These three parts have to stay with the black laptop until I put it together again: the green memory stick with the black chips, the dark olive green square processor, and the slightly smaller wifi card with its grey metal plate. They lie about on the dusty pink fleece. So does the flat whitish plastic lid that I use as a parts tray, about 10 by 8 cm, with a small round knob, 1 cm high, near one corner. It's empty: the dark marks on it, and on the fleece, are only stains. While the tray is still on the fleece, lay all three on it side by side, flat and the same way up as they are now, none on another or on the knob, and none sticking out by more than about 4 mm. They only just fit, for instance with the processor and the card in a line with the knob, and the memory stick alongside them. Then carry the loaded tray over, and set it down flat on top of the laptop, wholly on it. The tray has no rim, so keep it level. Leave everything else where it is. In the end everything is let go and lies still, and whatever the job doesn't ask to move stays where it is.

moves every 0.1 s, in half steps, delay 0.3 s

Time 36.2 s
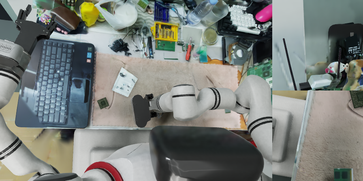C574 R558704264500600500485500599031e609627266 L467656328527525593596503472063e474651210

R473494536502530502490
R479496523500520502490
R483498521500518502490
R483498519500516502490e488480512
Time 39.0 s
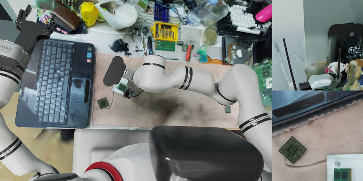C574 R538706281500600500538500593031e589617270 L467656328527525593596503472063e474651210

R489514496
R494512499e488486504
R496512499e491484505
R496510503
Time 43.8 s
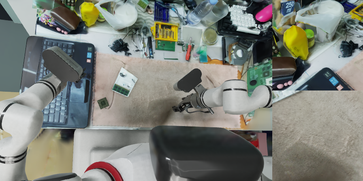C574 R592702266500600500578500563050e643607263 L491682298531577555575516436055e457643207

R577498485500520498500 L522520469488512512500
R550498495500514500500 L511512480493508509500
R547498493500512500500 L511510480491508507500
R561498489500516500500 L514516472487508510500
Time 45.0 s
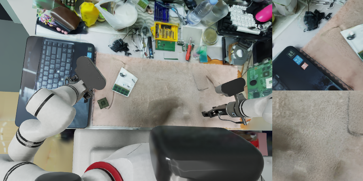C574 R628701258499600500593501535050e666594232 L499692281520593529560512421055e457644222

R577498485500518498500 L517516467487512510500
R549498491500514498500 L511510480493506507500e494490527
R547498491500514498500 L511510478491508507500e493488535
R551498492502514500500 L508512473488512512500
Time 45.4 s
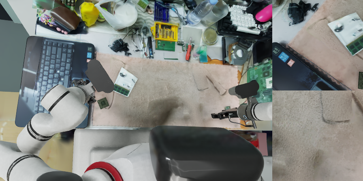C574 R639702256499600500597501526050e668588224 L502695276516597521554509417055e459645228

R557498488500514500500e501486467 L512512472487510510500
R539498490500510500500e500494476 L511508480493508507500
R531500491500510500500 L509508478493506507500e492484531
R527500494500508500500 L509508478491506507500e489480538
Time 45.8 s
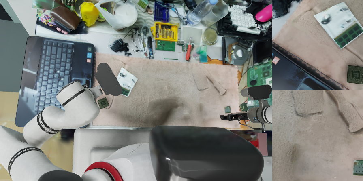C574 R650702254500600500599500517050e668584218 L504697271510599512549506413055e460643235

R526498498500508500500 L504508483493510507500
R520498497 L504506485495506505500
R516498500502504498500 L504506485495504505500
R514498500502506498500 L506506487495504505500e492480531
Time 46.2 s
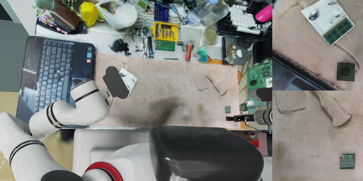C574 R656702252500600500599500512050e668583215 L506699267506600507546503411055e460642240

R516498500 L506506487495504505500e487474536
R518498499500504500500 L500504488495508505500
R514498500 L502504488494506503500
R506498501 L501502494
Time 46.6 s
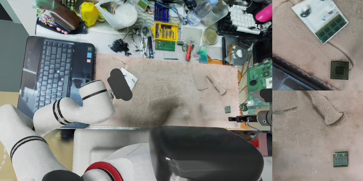C574 R659702251500600500600500508050e668582214 L507700264502600503544501410055e461640245

L501502496e496490511
Le493490509
hold
hold
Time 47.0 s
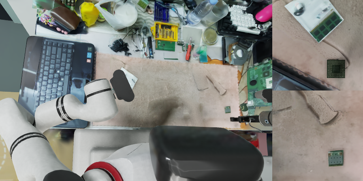C574 R661702251500600500600500507050e668582213 L507700263501600500541500409055e461639248

hold
hold
hold
hold
R497512519 L518514510
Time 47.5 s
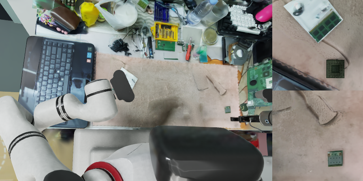C574 R661702251500600500600500507050e668581213 L507700262501600500541500409055e461638249

R494526539 L535526519
R488534542 L541532520
R487532532 L535530515
R489526522 L526526512e516498516
R494514513 L515514508e506494515
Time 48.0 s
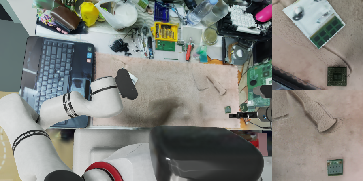C574 R661705256501600500600499506050e668586217 L511704265500600499541499409054e464638250

R497516507 L507512505
R499520504 L507516503
R495518505 L507518505
R497510505 L506510501
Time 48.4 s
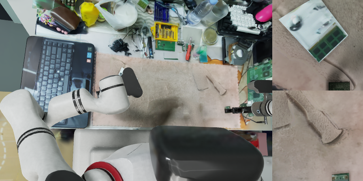C574 R660709260500600500600500506050e668592220 L515709266500600500541499409054e466638252

R498510502 L502510500
R500514500 L502512500
R498512500 L500510500
R498510500 L502510500
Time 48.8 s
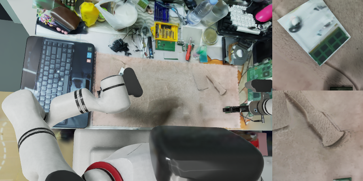C574 R659711261500600500600500506050e668594221 L516711267500600500541500409054e467639252

R498510500 L502510500
R498510500 L502508498
R498508500 L502506498
R498506500 L502506498
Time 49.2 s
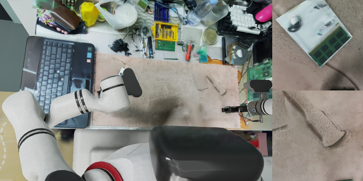C574 R659714261500600500600500506050e668596222 L516714267500600500541500409054e467639251

R498506500 L502506498
R498506500 L502506500
R498506500 L502506500
R498506500 L502506498
R498506500 L502506498
R498506500 L502506500
R498506500 L502506500
R498506500 L502506498
R498506500 L502506498
R498506500 L502506500
R498506500 L502506500
R498506500 L502506498
R498506500 L502502498
R498506500 L502500500
R498506500500500500491 L502500498
R498508500500500500491
R498506500500500500472 L502500500500500500474
R500506500500498500476 L502500498500500500474
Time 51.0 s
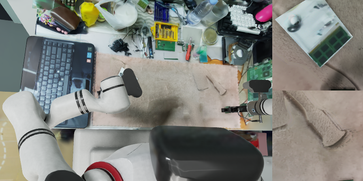C574 R659714261500600500600500506050e668596222 L516714267500600500540500409054e467639251

R498504498500498500485 L503502493498500500483
R497504496500500500492 L502500498498500500492
R497504496500500502492 L502500498500500500492
R497504496500500502492 L502500498500500500492
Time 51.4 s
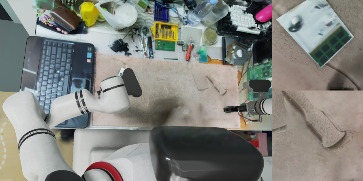C574 R660714261501600500600499506029e668596222 L516714268500600500541500409036e467639251

R495490497 L502490498
R495476497 L500480498
R472462504500502500490 L495466505502508500490
R448456506500506498490 L489458506502516500490
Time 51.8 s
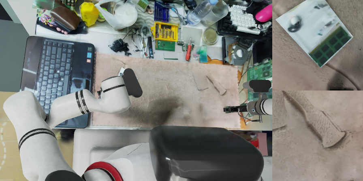C574 R659714261500600500600500506029e668596222 L516714267500600500541500409036e467639251

R435466512500504498490 L483466507502518500490
R437478513500502498490 L479476507502520502490
R433486512500502500490 L475480506502520502490
R454492505 L485486506502512500490
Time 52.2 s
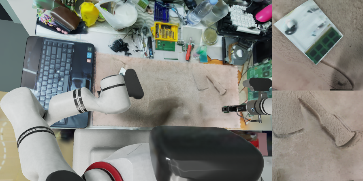C574 R651707262500600500600500502029e668592223 L516707266501600499533499406036e466637253

R454494507500500500490 L481490507500510500490
R440494507500506500490 L476488503500516500490
R425494511500504500490e487542534 L470488504502518502490
R452496505e489534524 L481492505502512502490
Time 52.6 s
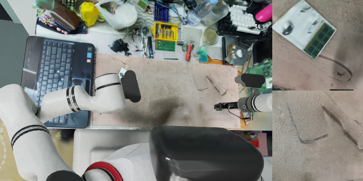C574 R640704264500600500600500498029e667593228 L512704266500600499521499402036e463634255

R449498508500500502490 L478494503502512500490
R439496509500504500490 L474494502502518500490
R425496511500502500490 L468494505500516502490
R451498507 L481496505500510500490
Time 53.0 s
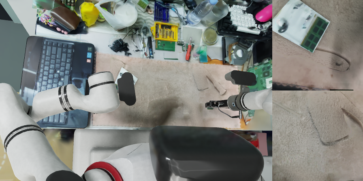C574 R628702265500600500600500494029e665599234 L508702266500600499509499400036e458632255

R451498507500500502490 L481496505502510500490
R438498507500506500490 L474496502502518500490
R423498509500504500490 L468498503502518502490
R448500506 L478498503500510502490
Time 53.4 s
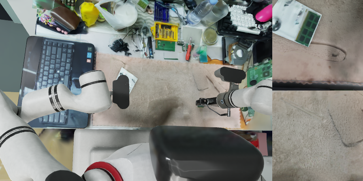C574 R616702267500600500600500490029e660605242 L503701266500600499498499400036e454629253

R450500505500500500490e466532529 L478498503500512500490
R440500507500504500490e453538537 L474498504502518500490
R421498512500504502490 L466498503502516502490
R449498508 L478498501500510500490
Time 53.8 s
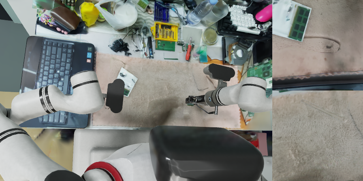C574 R605701268500600500599500486029e653610251 L499701266500600499486499401036e449626252

R448498506500500500490 L478498501500512500490
R440500507500504500490 L474500504502516500490
R425500509500502502490 L468500505502518502490
R452500505 L478498503500512502490
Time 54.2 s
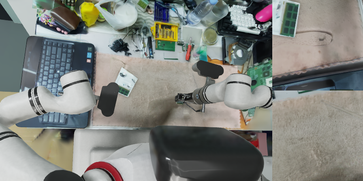C574 R593701270500600500598500482029e643616258 L494701266500600499474499403036e444623249

R450500503500502500490 L482498501500508500490
R438500507500506498490e432522520 L480500503502512500490
R422500507500504500490e422522522 L474500504502512502490
R448500504 L482498503502508502490
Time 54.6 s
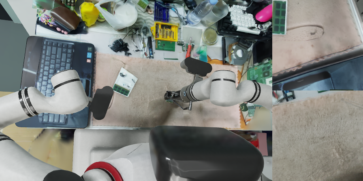C574 R581701272499600500598500478029e633619264 L489701266500600499463499407036e441620247

R450500503500502500490 L486498502500506500490
R439500509500506500490 L488500502500508500490
R422498507500504500490 L484500504502506502490
R448498504 L488500504
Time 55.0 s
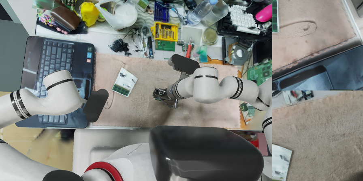C574 R570701273500600500597500475029e622621267 L486701266500600500457500410036e438618245

R448500504502500500490 L492500503
R438500507500506500490 L497498505
R422498505500504502490 L497498505
R448500502 L497498505
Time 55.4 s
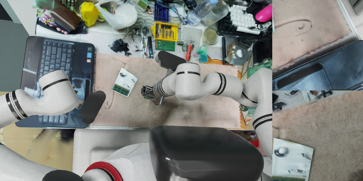C574 R558701275501600500596499470029e609621270 L484701266500600500453500412036e437617244

R448500502500502500490 L499498504
R445500508500506500490
R440500503
R458500500500502500490e460474504
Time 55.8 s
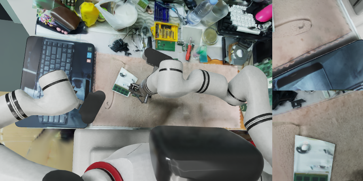C574 R546701276500600500594500467029e598620270 L484701266500600500453500412036e437616244

R464500501e466470505
R471498506
R476500503502500500490
R477500497
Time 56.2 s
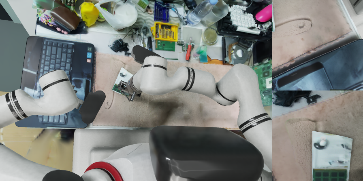C574 R536701277500600499593500463029e588617270 L484701266500600500453500412036e437616244

R482500499
R484500500500502500490e484476504
R484500500e484474504
R484498504
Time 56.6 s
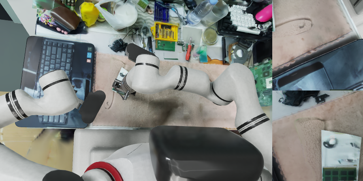C574 R532701278500600500593500463029e583614270 L484701266500600500453500412036e437616244

R488500504
R494502499
R496500499
hold
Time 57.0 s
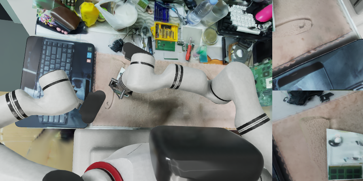C574 R529701279500600500592500461029e580611270 L484701266500600500453500412036e437616244

hold
R507512521
R516520542
R515514530
R512516525
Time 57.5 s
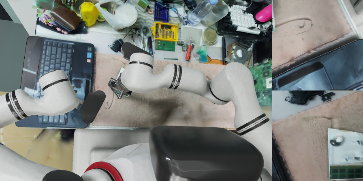C574 R529701279500600500593500462029e580611270 L484701266500600500453500412036e437616244

R512522529
R514522528e496494501
R506514515e496490503
R502510514
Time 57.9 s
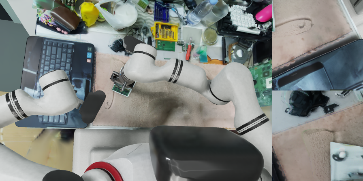C574 R531705286500600500593500462029e580611270 L484701266500600500453500412036e437616244

R504514512
R503516508
R503512504
R502512500
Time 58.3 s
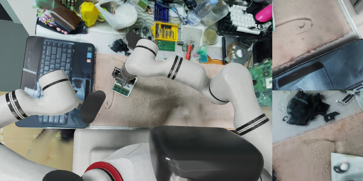C574 R533707289500600500592500462029e579611269 L484701266500600500453500412036e437616244

R500514500
R502512500
R500508500
R502510500e496492501
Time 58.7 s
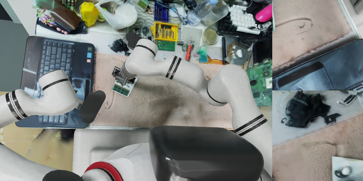C574 R533710291500600500592500462029e578612269 L484701266500600500453500412036e437616244

R502506500e496490503
hold
R501498504
hold
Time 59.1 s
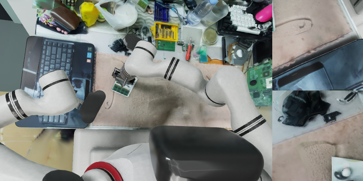C574 R533712290500600500593500462029e578612268 L484701266500600500453500412036e437616244

hold
R501504504
R501508504
R500506500500500500514
R497502496500500500507
hold
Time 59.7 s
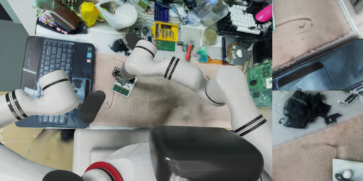C574 R533713291500600500592500462029e577611268 L484701266500600500453500412036e437616244

hold
hold
hold
R502488498 L515502508
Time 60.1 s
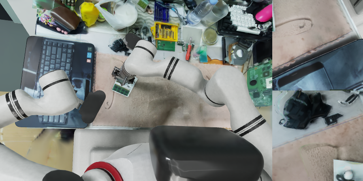C574 R533713291500600501592500461036e577612268 L484701266500600500453500412036e437616244

R502474498 L529502516
R523462507 L548502525
R542456508 L559502532
R544468514 L550500525
R553478514 L546500524
R566482508e572480522 L550502527
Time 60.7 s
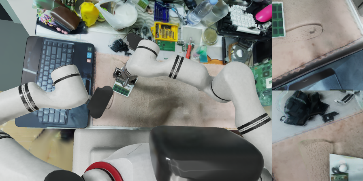C574 R535707289500600500593500463036e582609271 L491701271500600500454500411036e443619250

R581484512e580480521 L561502529
R548488511 L539502517
R548494511 L539500517
R562494507 L546502526
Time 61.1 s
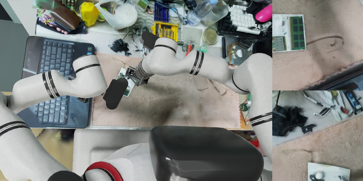C574 R546703290500600500593500463036e594606276 L501701277500600501453500412036e452621259

R578496511 L561500529
R550496509 L539500517
R550498509 L539500517
R562498507 L548502525
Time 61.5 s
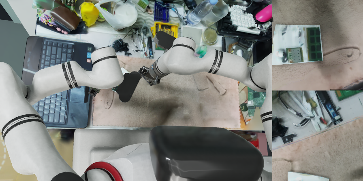C574 R558702291500600500593500463036e606604277 L510701282499600500453500412036e461622265

R578498511 L563500531
R550498509 L541500518
R548498507e543504488 L535500515
R551498505 L535502519
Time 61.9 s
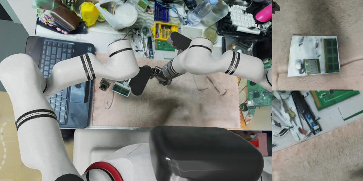C574 R569701291500600500593500463036e617603276 L519702287499600500453500412036e470622269

R558500508 L539500519
R542500508 L530500512
R531498506 L524500509
R527498504 L521500507
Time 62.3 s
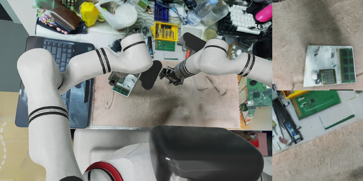C574 R578701291500600500593500463036e625603274 L526702291499600500453500412036e477621272

R523498505 L519500507
R519498505 L515500506
R515498504 L512500502
R513498504 L512500502
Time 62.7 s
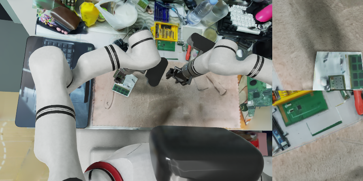C574 R586701292501600500593499462036e631602271 L531702294499600500453500412036e483620274

R513500504 L513500504
R515500506 L513500504
R511498504 L510502503
R505498503 L506502499
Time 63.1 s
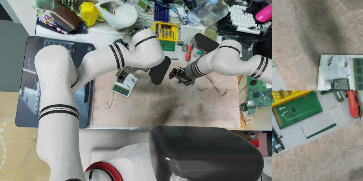C574 R589701292501600500593499462036e633602270 L533702294499600500453500412036e485619274

R501498504
R501498504
R501498504
hold
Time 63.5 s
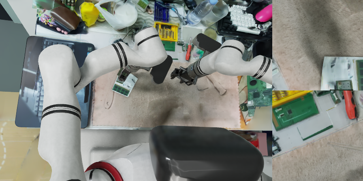C574 R591702292501600500593499462036e635602270 L535702295500600500453500412036e487619274

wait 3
L521510491
L540518482498502500490
L530514485
L523516491
L521520493
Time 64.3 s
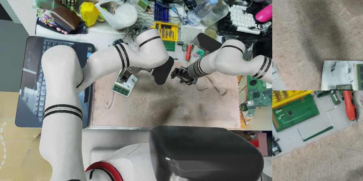C574 R591701292500600500592500462036e635602270 L538703294500600500453500412036e489619274

L525518490
L514510496
L508512499
L504516499e503492504
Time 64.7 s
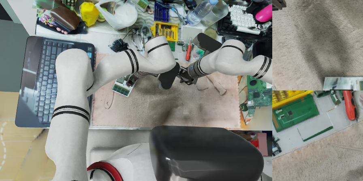C574 R591701292500600500592500462036e635602270 L543707291500600499452499412036e495621273

L504516499e501490506
L502508502
L500508502
L500512500
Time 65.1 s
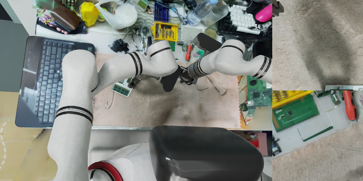C574 R591701292500600500592500462036e635602270 L546710290500600499452499412036e497621273

L498510502
L496508503
L496508503
L496506501e495492505
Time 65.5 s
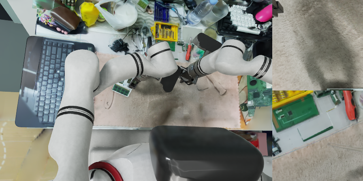C574 R591701292500600500592500462036e635602270 L546711290500600499452499412036e498621273

L496504501e495490507
L497500505
L497500505
L497500505
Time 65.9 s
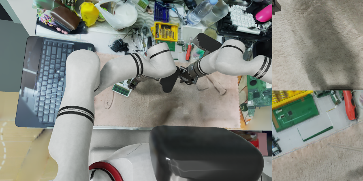C574 R591701292500600500592500462036e635602270 L546713290500600499452499412036e498620273

L496500503
L498500502
hold
hold
hold
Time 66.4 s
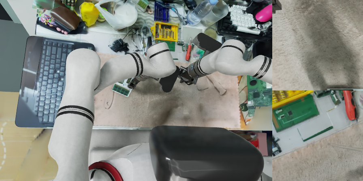C574 R591701292500600500592500462036e635602270 L546713290500600499452499412036e497620273

hold
L500502502
L498502502
L500502500500500498514
L500502500500500498507
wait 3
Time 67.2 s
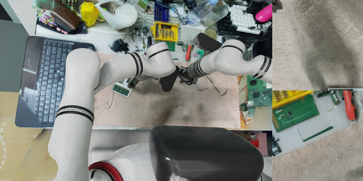C574 R591701292500600500592500462036e635602270 L546713290500600499452500412041e497620273

hold
L498488500
L498474500
L502470502500512500500
L503472504500526500500
L503476504500532500480
